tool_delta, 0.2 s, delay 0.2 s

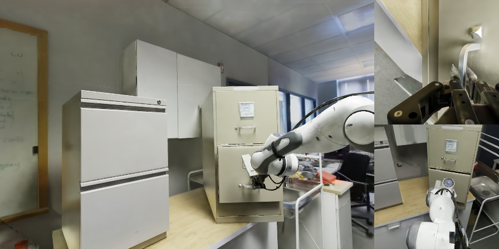R 343 309 972, -16 80 58, -1 -59 81, 10. Camera 531, 0 -3 100, 100 2 0

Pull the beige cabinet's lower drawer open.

R506421443505499500490
